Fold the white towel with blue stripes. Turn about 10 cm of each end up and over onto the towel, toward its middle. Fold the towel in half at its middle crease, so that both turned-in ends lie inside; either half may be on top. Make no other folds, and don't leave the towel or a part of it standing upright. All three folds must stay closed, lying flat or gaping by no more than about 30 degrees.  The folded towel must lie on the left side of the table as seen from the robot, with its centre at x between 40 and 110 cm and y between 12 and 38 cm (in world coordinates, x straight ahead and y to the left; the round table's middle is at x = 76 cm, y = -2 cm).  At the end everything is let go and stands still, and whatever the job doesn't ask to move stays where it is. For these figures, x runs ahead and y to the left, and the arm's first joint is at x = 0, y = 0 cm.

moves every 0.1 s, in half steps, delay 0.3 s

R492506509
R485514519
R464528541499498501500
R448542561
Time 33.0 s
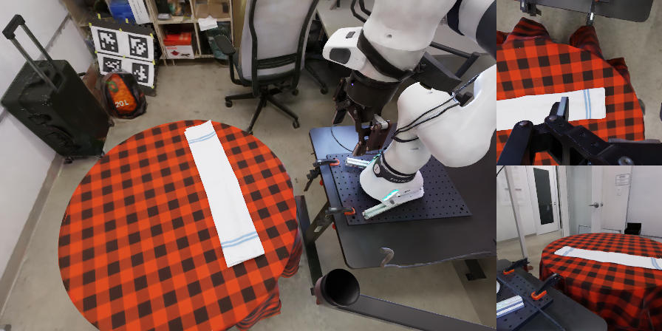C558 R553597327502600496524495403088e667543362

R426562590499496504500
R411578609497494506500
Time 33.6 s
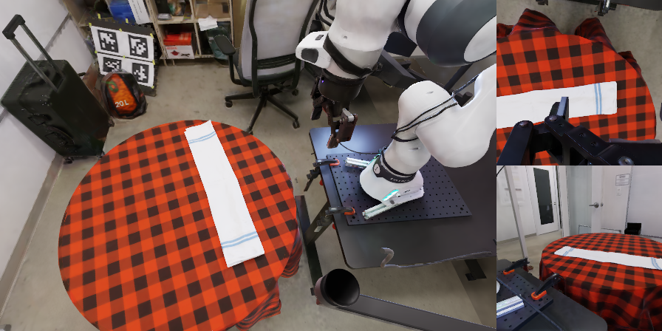C558 R540608342499600493524493403088e660539362

R388606630499492504500
R386608632500492506500
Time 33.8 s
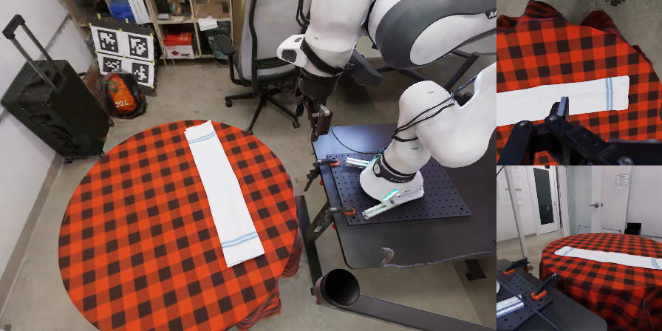C558 R532616351498600491524492403088e654537362

R385606633502492504500
R381604632500492503500
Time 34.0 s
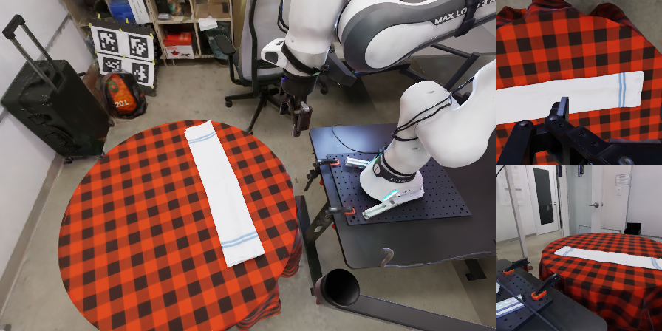C558 R525624361496599489525491404088e645534362

R379606628497492503500
R375608626497492503500
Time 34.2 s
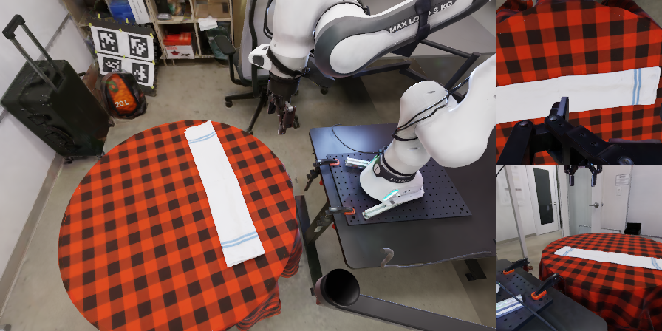C558 R517632370494599489527491404088e635532362

R375612626497494503500
R373614628497494503500
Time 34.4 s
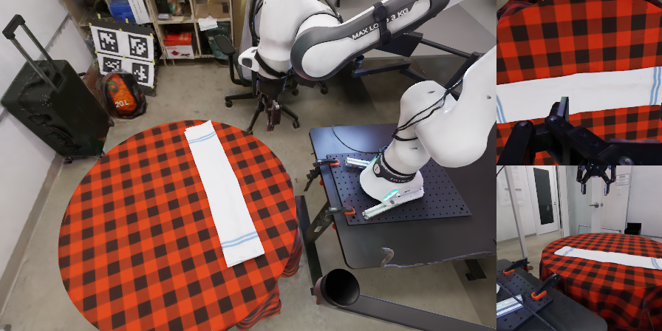C558 R510640380494599489528491404088e624531363

R375618626496492504500
R375618626497492506500
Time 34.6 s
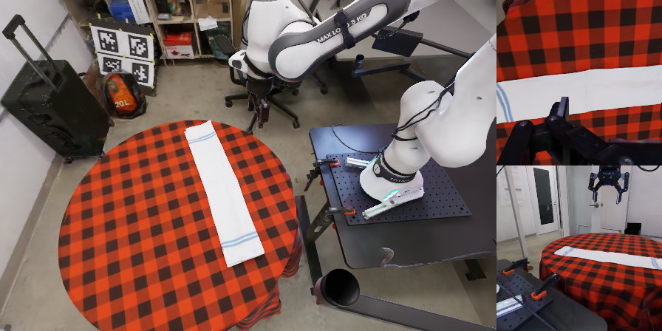C558 R503648389493599487529490405088e611533363

R376620625497492506500
R376622622497494506500
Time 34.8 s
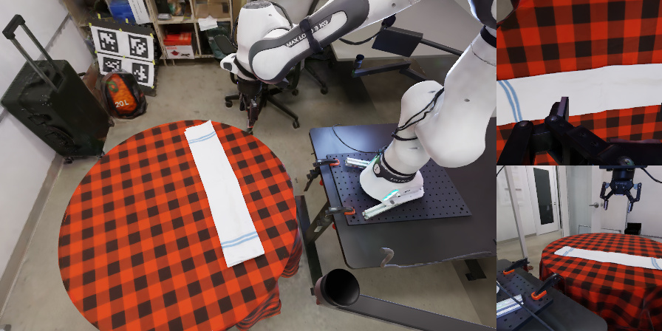C558 R495656397492599486530489405088e597536363

R376622617497494506500
R377624612494492506500
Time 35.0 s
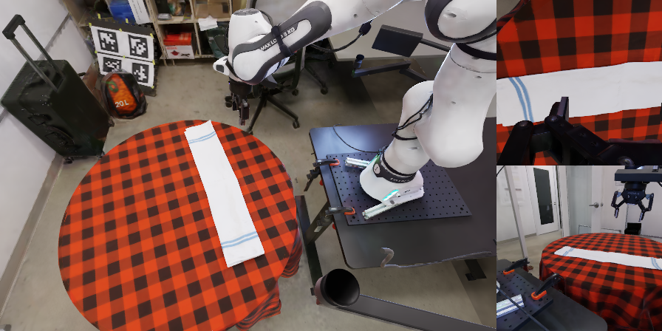C558 R488665407491599485531489405088e585542365

R378624608494492506500
R381624605492492506500
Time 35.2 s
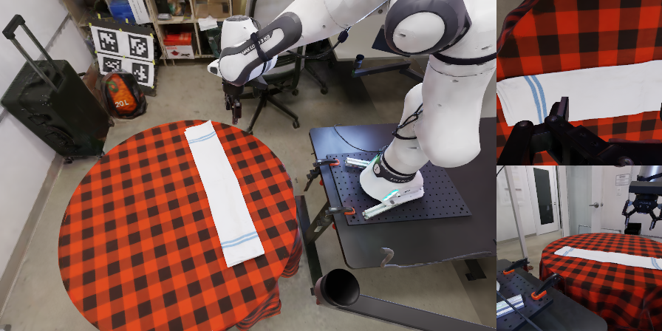C558 R481673415490598485531489406088e574550368

R387620599492492506500
R389618596489492506500
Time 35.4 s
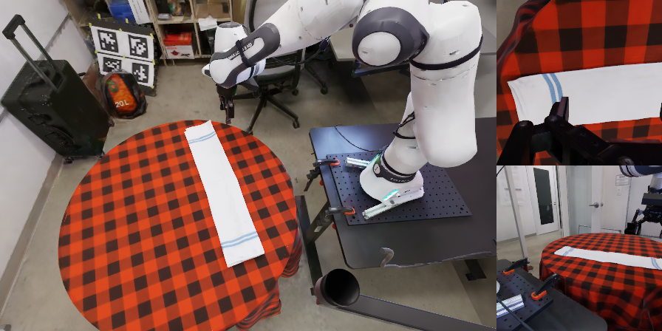C558 R474682424489598486532490406088e566559373

R400604582489494506500
R410592572490494507500
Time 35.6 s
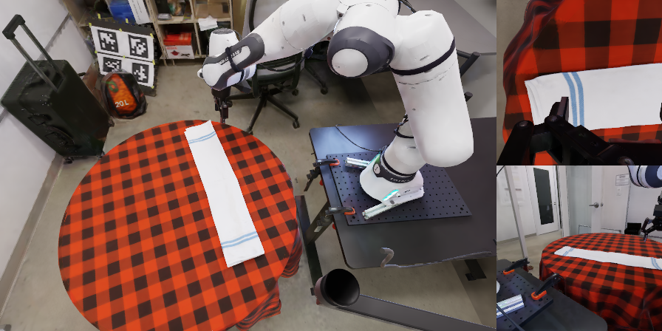C558 R468691432489598485533490406088e559570379

R425568553492494506500
R439548536492494506500
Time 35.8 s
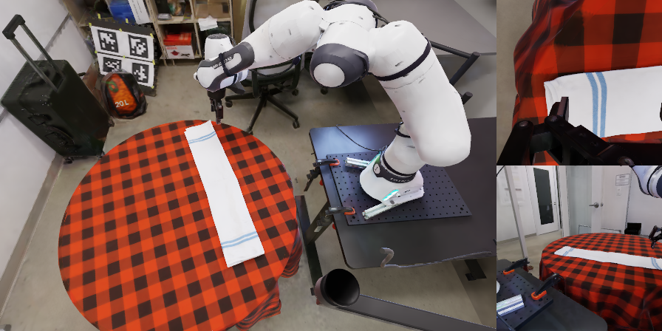C558 R462699439489598484534489406088e555581384

R454526517493496504500
R466510507493498504500
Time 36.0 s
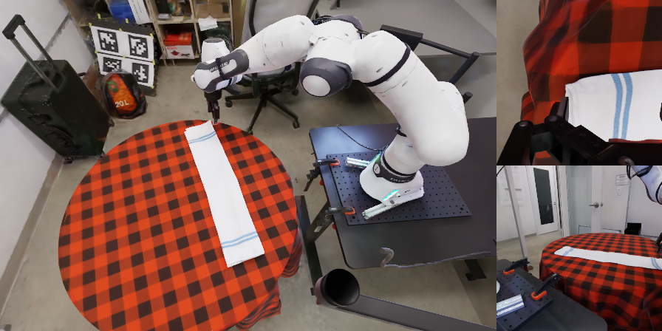C558 R458705444488598483534488407088e553591389

R477502498494500503500
R483498495493500502500
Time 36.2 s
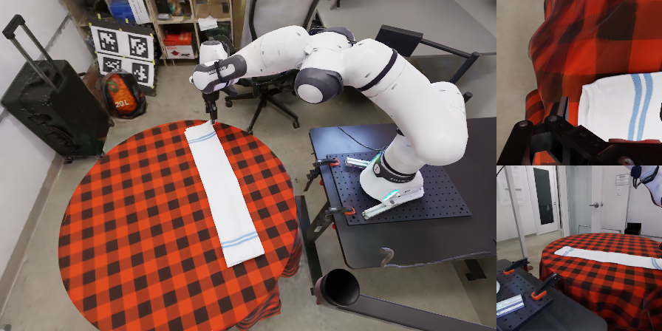C558 R455708446488598483536488407088e552598391

R490498493493500502500
R493500493493502502500
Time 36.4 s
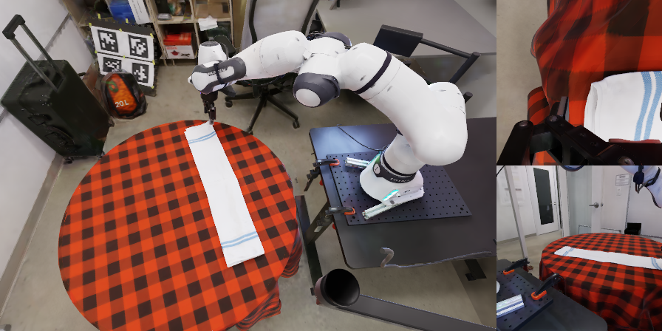C558 R453709447487598483537489408088e552601392

R494502497494502500500
R497502497
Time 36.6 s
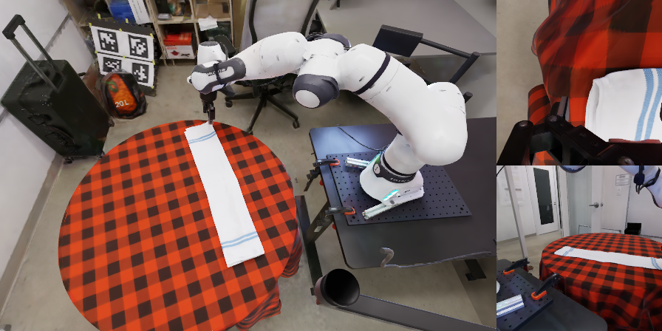C558 R453709446487598482537488408088e552601392

hold
hold
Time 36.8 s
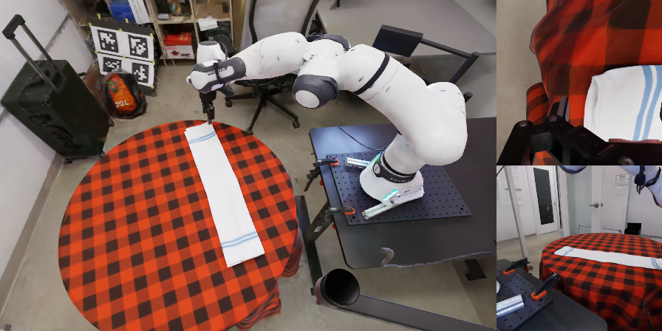C558 R452709446487597480537486408088e552603393

hold
hold
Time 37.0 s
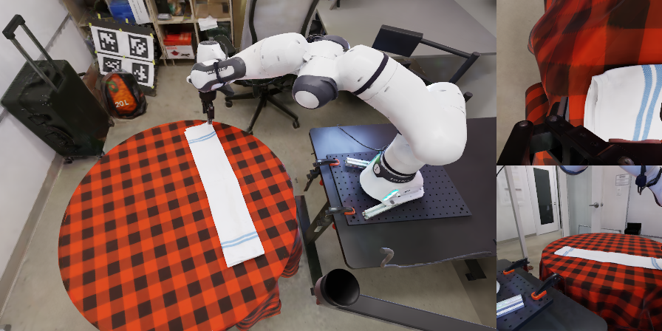C558 R452709446487597480536486408088e552603393

hold
hold
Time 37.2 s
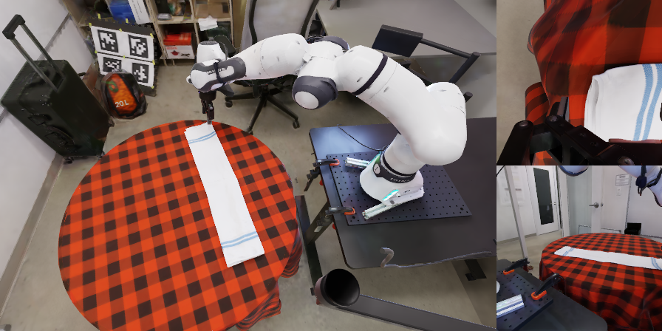C558 R452709446487597480536486408088e552604393

R506512500
R508524500
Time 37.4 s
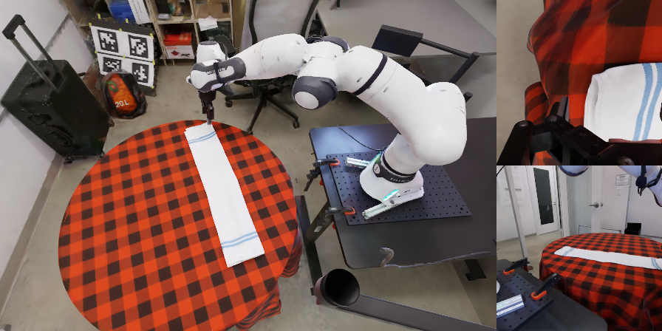C558 R452709446487597480536486408088e552604393

R513542498
R513554498
R511556494
R506554494
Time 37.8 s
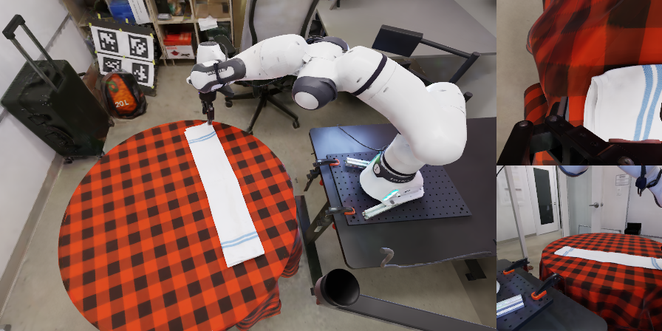C558 R453711446488597479536485408088e552605393

R505538486503500506500
R508522477504500507500
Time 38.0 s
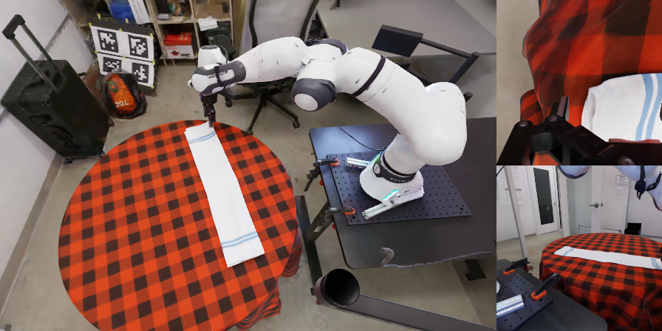C558 R454715445489597478536484408088e552606393

R513510466504498504500
R521500451
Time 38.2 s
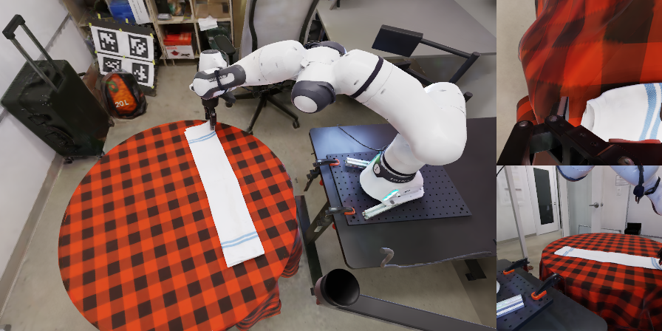C558 R454719443489597478535483408088e552608393

R529500426501496501500
R537498406497496500500
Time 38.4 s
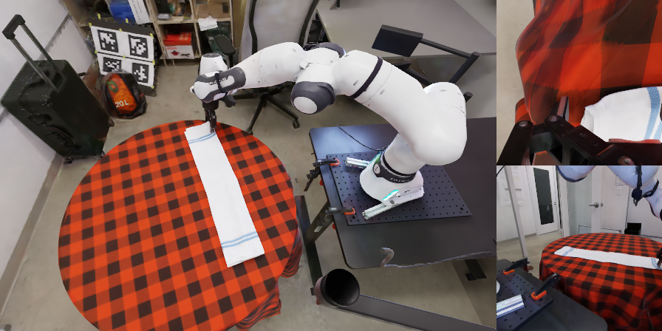C558 R454720443487597479534484407088e552607393

R545498388
R553498380496496499500
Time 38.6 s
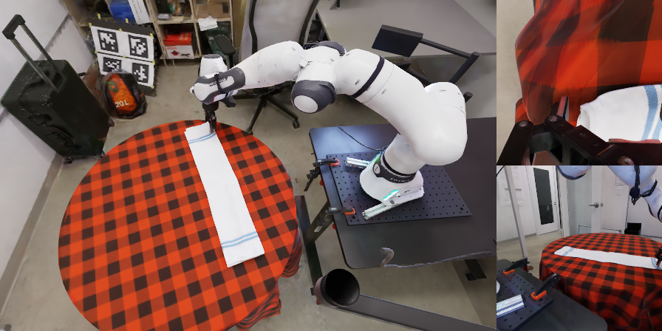C558 R454720440486597479534485407088e551604391

R560498372496496496500
R564498371496496496500
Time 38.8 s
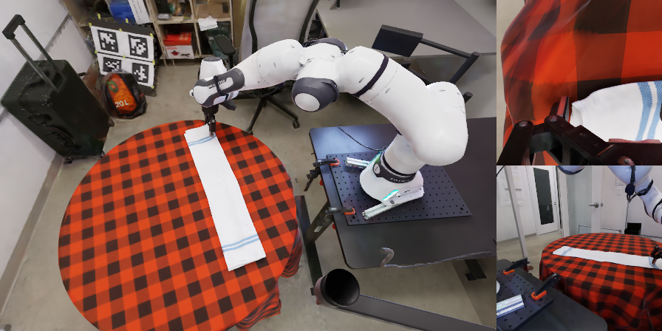C558 R454720434486597478534484407088e550600388

R566498375497496497500
R567498379497498497500
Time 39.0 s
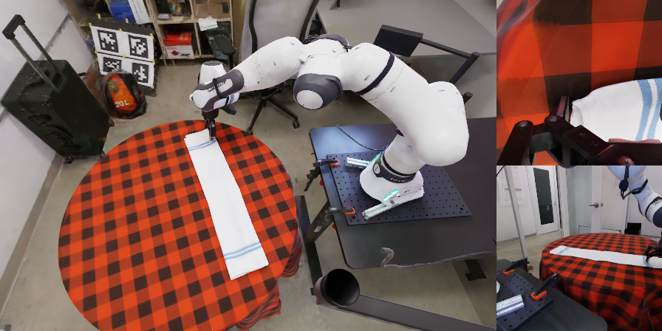C558 R455719425486596476533482408088e550596385

R569490395497498497500
R568482408496496496500
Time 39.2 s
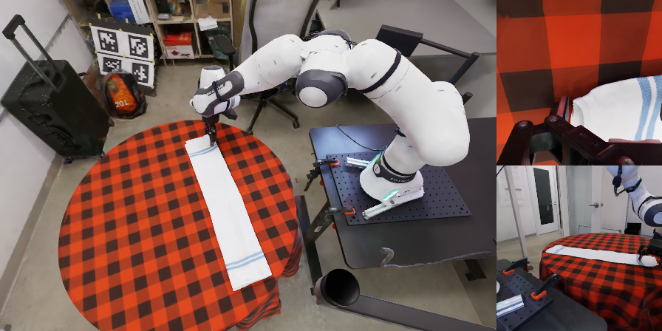C558 R457719417487596474534480408088e550591382

R564466426491496495500
R558450439489498495500
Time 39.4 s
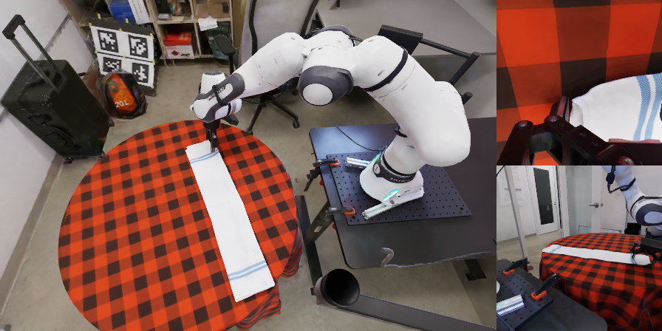C558 R459719409488595473533478408088e551587380

R552438448487498493500
R551428449484498493500
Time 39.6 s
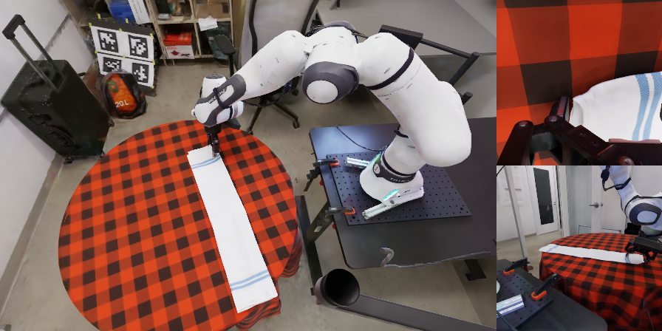C558 R461718403489595470534475409088e551584378

R549426445484500493500
R549428442483500492500
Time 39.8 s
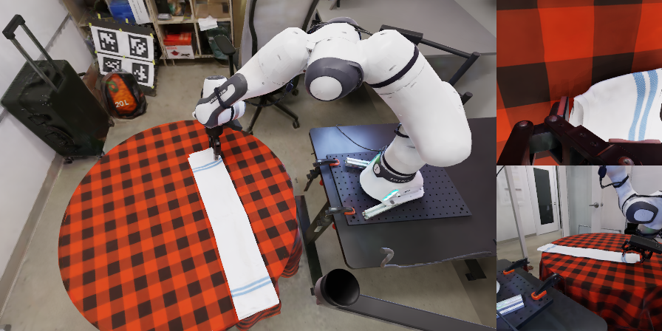C558 R463716399491594467534472410088e552581377

R552436436483500492500
R553444435484500493500
